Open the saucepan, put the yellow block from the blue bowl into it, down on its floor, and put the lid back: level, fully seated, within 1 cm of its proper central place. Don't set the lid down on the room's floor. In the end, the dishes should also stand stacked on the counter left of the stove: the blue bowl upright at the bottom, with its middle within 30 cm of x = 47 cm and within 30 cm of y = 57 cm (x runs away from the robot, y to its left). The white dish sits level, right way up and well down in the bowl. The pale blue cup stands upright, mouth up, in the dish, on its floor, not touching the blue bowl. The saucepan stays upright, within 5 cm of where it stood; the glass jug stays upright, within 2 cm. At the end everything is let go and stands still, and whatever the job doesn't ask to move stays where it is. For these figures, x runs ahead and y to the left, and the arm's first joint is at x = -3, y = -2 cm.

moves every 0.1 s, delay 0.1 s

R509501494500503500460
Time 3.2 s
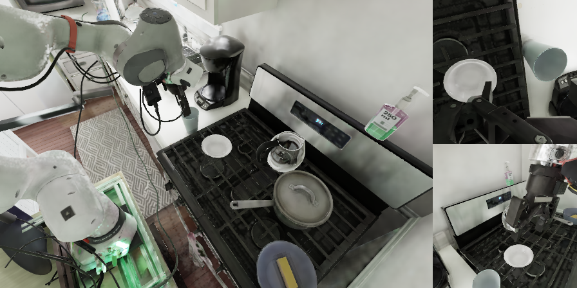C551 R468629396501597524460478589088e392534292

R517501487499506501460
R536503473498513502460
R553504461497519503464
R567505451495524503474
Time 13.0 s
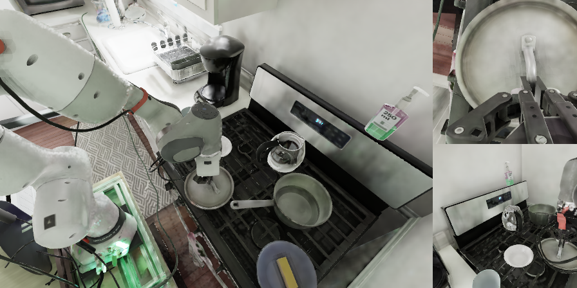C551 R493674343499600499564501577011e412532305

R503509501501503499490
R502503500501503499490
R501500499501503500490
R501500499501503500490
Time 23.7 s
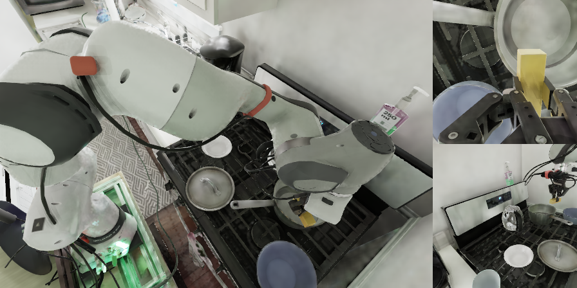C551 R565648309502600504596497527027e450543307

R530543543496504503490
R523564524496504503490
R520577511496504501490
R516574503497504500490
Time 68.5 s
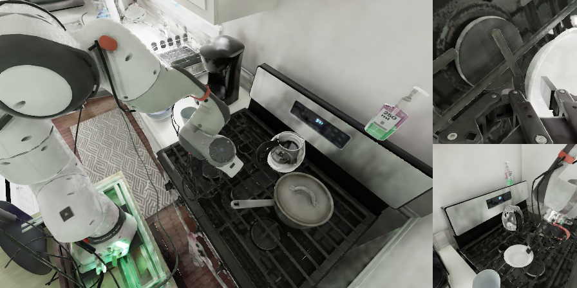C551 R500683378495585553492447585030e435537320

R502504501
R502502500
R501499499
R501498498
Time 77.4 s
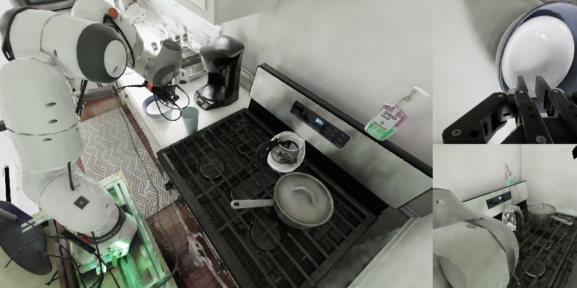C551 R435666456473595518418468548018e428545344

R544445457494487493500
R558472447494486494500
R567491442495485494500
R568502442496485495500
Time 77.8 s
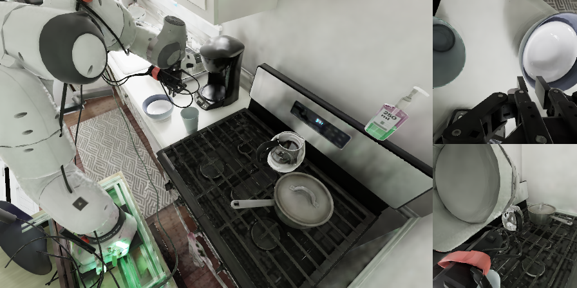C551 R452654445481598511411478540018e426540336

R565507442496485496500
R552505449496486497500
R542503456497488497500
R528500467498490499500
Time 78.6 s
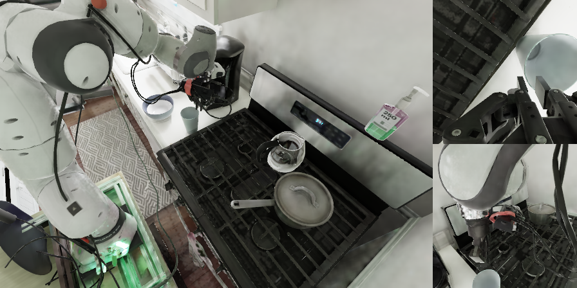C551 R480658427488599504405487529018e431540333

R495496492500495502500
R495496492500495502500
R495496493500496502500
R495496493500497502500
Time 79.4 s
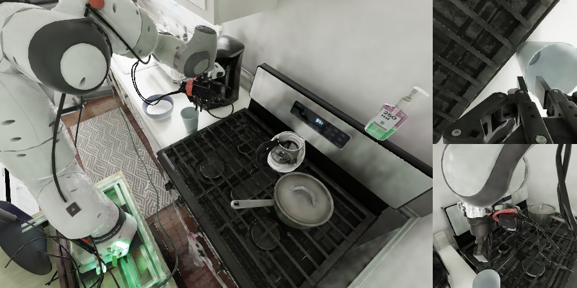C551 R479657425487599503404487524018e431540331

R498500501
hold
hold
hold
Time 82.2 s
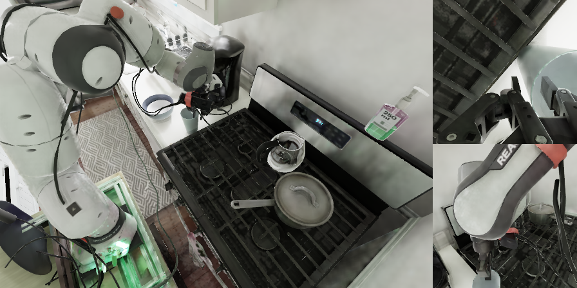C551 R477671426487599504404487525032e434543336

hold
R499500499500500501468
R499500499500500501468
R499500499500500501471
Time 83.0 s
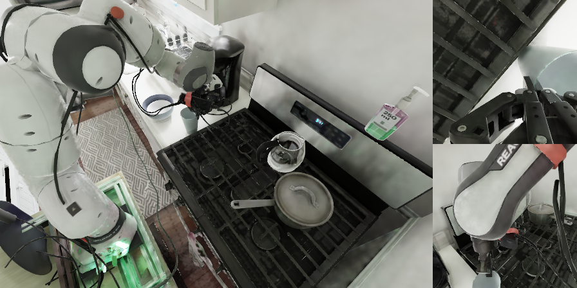C551 R477671426487599503404486525004e434543336

hold
hold
hold
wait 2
R500488500
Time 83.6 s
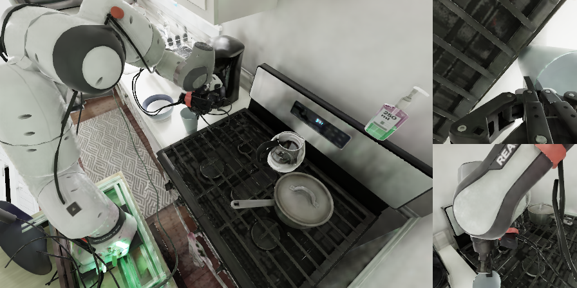C551 R477671426486599503404486525004e434542336

R500477500
R497456502
R494438503
R478435514
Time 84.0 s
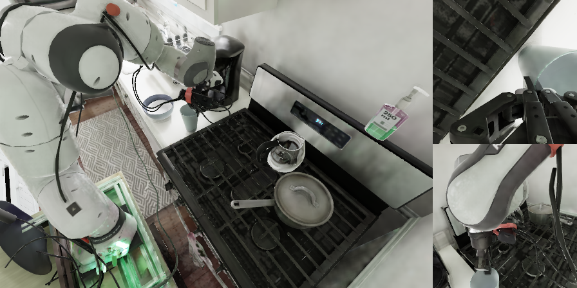C551 R477663427485599503404485525004e432541334

R462441525
R442459540
R429474550
R424485556
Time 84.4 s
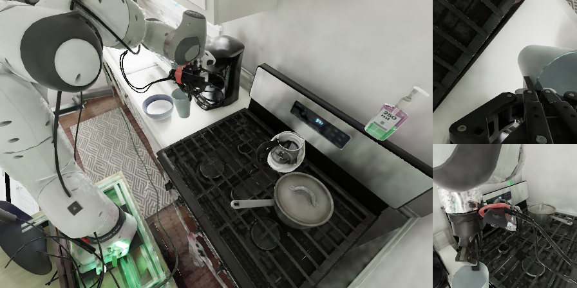C551 R466647435486599504404485524004e427539331

R425489558
R433499556
R441508554498501498496
R458530543498501498496
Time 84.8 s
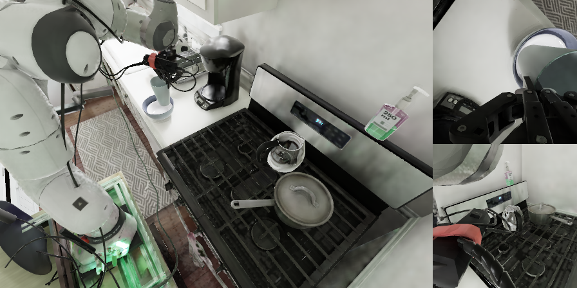C551 R441643450485599505404484524004e423540336

R470548534498501498496
R487558523
R497560517
R502550512
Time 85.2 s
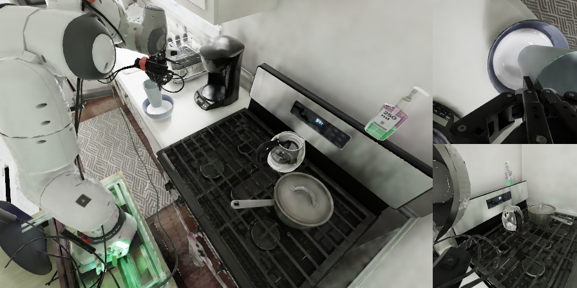C551 R430657457484599501404484524004e425545346

R502539509502501497496
R502527507502501497496
R502520506502501497496
R501513505502501497496
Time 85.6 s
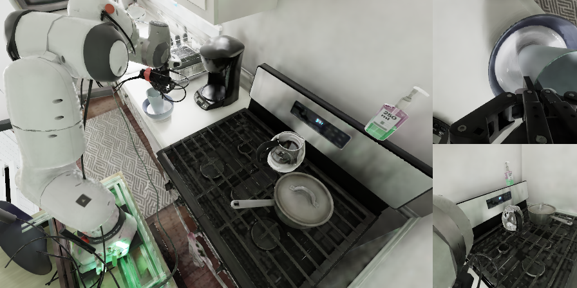C551 R430667459483599501405484525004e427549351

R502508504502501496496
R502505504502501496496
R502503503502501496496
R501503503502501497496
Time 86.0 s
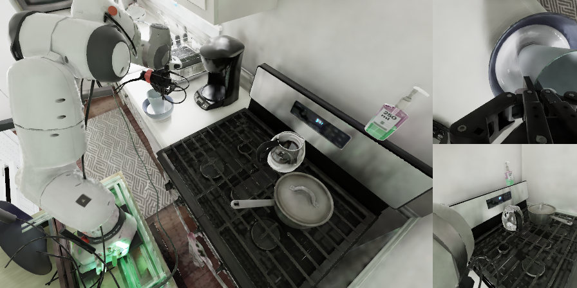C551 R430668459483599501405484525004e428550351

R501503503502500497496
R500504501501500497496
R499504500
R499502500
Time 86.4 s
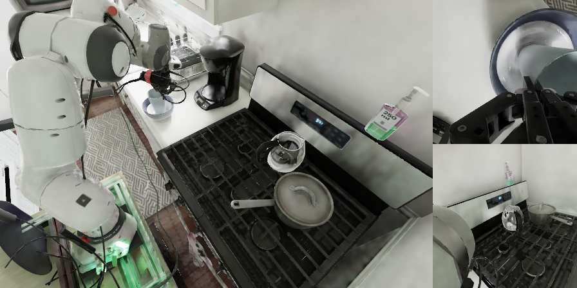C551 R430669460486599503404486525004e427550352

hold
hold
hold
hold
R501500499500500500532
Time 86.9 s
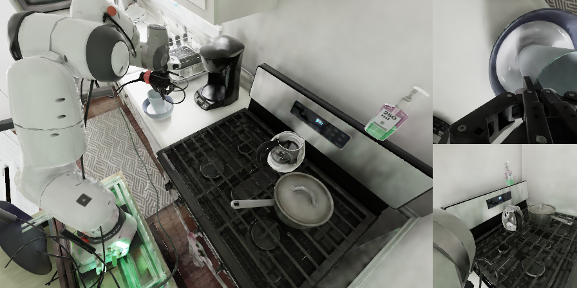C551 R430669460486599503404486525004e427550352

R501499499500500500532
R501499499500500500531
R500499499500500500521
R500490499500500500512
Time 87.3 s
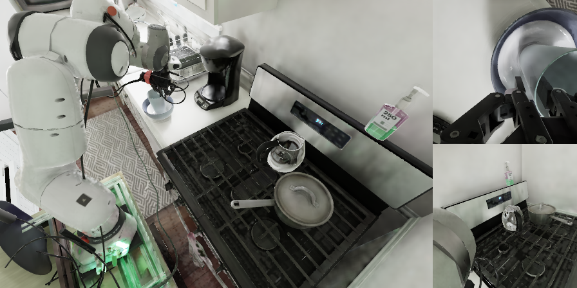C551 R431669460487599503404486525032e427550351

R501482499
R503465498
R505450497
R506444494
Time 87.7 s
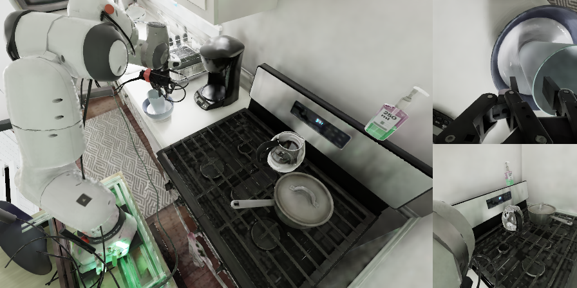C551 R432664461488599505404487525036e426548349

R505444493
R503455493498500503500
R501467493498500503500
R499481494498500504500
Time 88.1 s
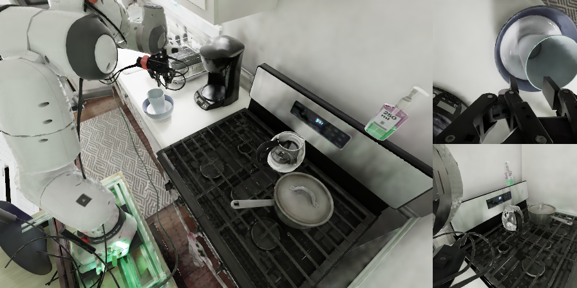C551 R434649460490599505404489525036e424545345

R498490495498500504500
R497495496498500504500
R497496497498500504500
R497496497499499504500
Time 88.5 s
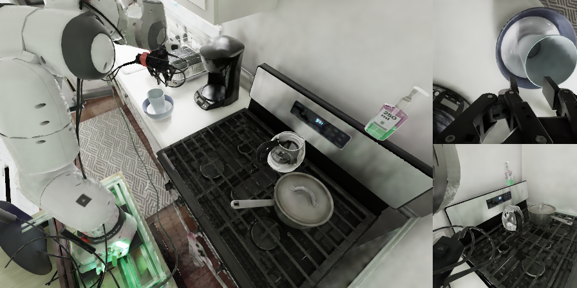C551 R434648460490599504404489525036e424544344

R497496497499500504500
R498496498499499503500
R498496499
R498497500
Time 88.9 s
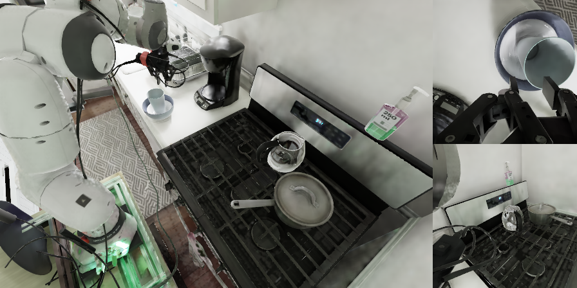C551 R434647459487599503405487527036e424544344

R498499501
hold
hold
hold
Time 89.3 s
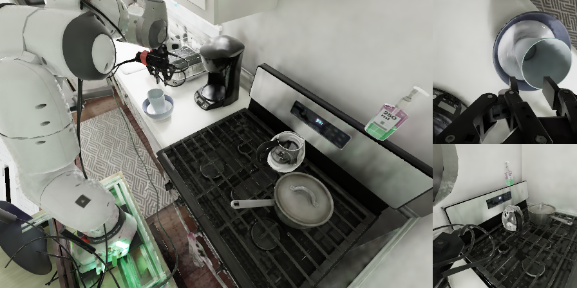C551 R433647459486599503404486525036e424544344

hold
hold
hold
hold
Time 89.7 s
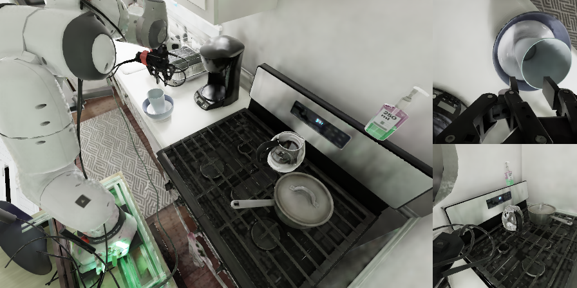C551 R433647459486599503404486525036e424544344

hold
hold
hold
hold
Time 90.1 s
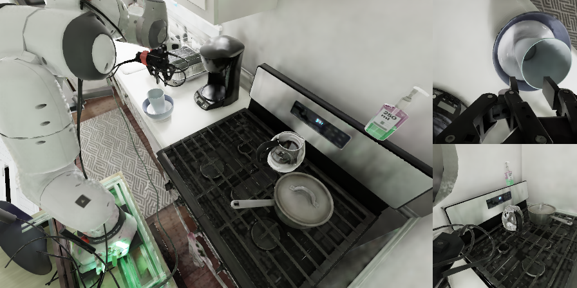C551 R433647459486599503404486525036e424544344

hold
hold
hold
hold
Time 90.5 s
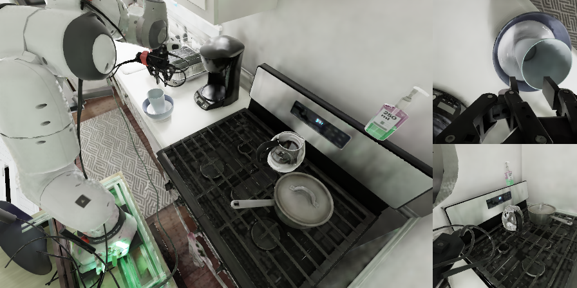C551 R433647459486599503404486525036e425544344

done
